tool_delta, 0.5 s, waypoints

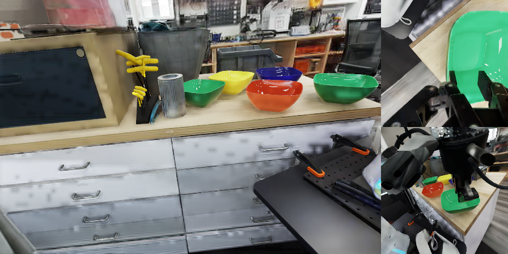R 668 150 662, -31 93 20, -78 -37 50, 34. Camera 311, -4 47 88, 100 8 0

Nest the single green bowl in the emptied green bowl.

R490482504502500500500
